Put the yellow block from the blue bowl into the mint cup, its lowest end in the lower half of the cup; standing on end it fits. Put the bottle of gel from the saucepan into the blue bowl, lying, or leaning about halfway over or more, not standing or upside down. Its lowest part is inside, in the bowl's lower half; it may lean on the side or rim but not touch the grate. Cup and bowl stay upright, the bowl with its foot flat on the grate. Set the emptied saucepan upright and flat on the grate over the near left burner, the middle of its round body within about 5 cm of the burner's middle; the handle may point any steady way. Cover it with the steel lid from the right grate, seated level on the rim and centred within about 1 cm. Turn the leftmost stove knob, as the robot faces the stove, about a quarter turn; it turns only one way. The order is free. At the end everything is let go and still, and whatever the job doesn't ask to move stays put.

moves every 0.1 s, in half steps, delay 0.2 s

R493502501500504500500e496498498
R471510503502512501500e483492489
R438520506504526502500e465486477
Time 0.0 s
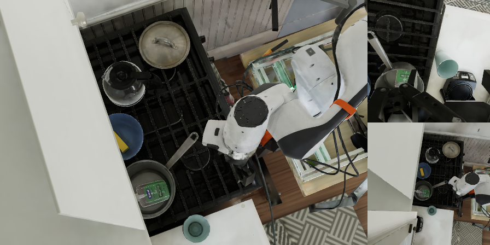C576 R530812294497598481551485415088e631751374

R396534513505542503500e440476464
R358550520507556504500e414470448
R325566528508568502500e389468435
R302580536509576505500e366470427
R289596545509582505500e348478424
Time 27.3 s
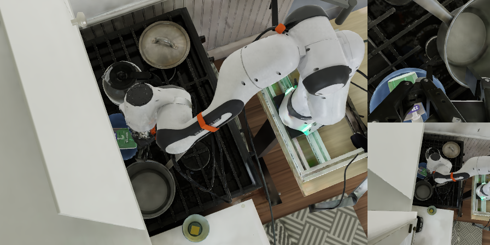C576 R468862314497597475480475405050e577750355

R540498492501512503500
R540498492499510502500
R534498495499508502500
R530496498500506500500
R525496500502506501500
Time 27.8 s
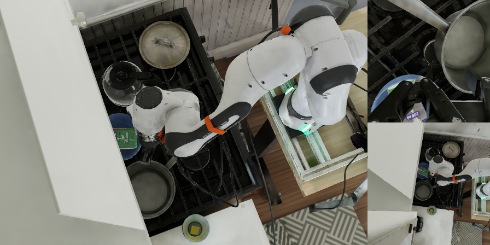C576 R472863312494596474477474406050e580749355

R522496500
R521496500
R521496500
R519496499
R513496500
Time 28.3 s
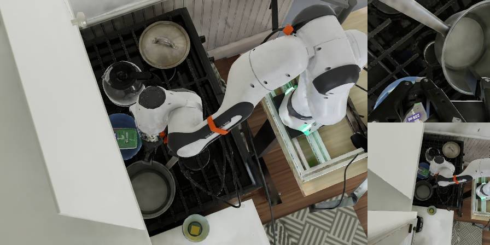C576 R473863312493596475475474407050e582749355

R508498502
hold
hold
R496502500
R496502500
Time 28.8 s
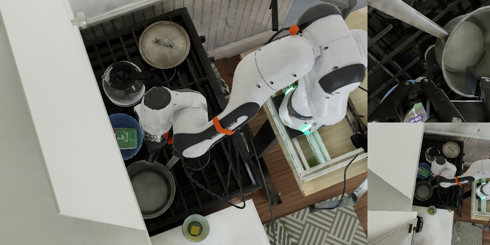C576 R476862312493597475474474407050e584748355

R496502500
R496502500
R496502500
R496502500
R496502500
R496502500
R496502500
R496502500
R496502500
R496500500
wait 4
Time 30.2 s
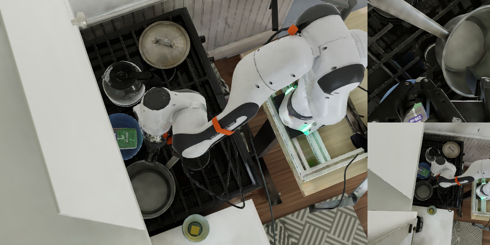C576 R475863312493597475474474407050e584748355

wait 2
R497520496500498500490
R496542491500498500490
R492564485500496500492
R492582480
R492590476
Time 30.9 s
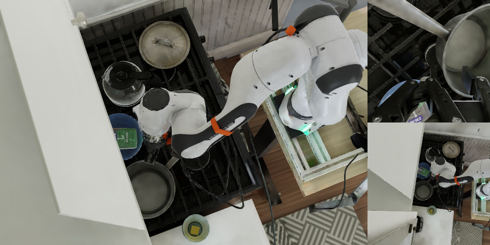C576 R474865312493597475474474407040e582749354

R495590475
R496576478
R499560481
R500534487
R500514491
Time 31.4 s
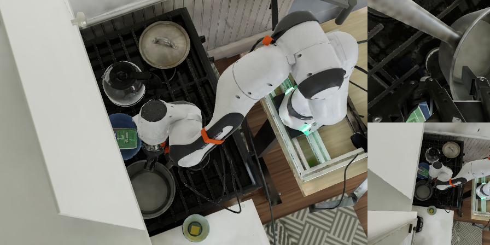C576 R473881308494597476474475407040e572753353

R499502493
R498496495
R501498494499496502460
R503500495499496502460
R502500496500498500463
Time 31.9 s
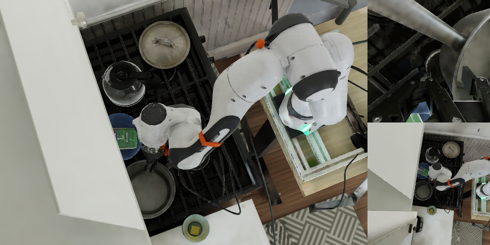C576 R473883307494597476475475407037e569754352

R501500498498500499473
R503502499498500499482
R502502501498500499492
R507476504498500499495
R511452508498500499495
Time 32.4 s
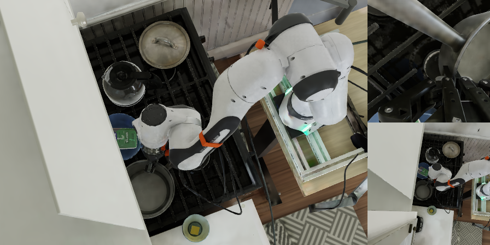C576 R473883307494597476476475406006e570754352

R528436524498500499495
R548422539
R566424555499498502495
R580432567499496502495
R591444573
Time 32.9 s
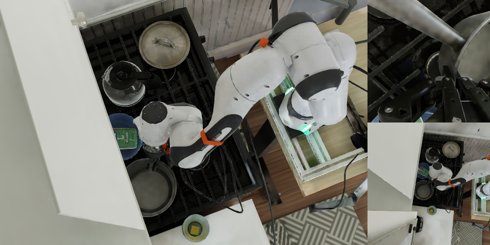C576 R476880310495597476477475406006e574752353

R595454573497496501495
R593460572
R592462571496496503495
R590462570
R589462567496496503495
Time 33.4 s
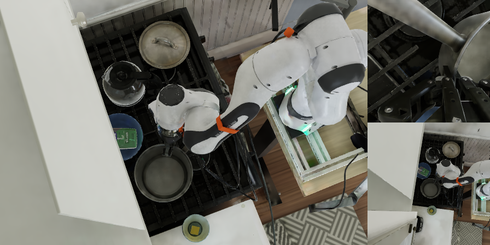C576 R488879321496597476479476405006e586748355

R589460567
R590460565495496504495
R588462564495496504495
R586464563495496504495
R568478547495498504495
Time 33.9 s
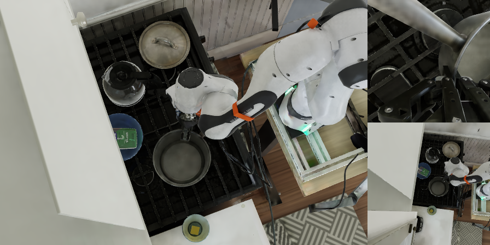C576 R504879335497597477483476404006e600746358

R549492532495500504495
R528502515495500504495
R511508506495502504495
R497508501496502507495
R491508500496502507495
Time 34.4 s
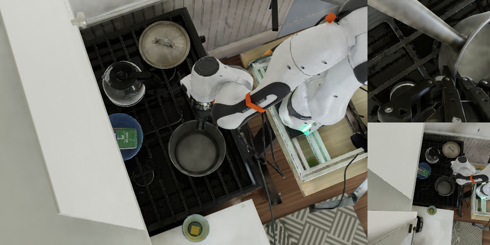C576 R515882341499597476485476404006e607745359

R490502497497502505495
R493500496
R495502497498502504535
R495502497498502504535
R496502498499502502533
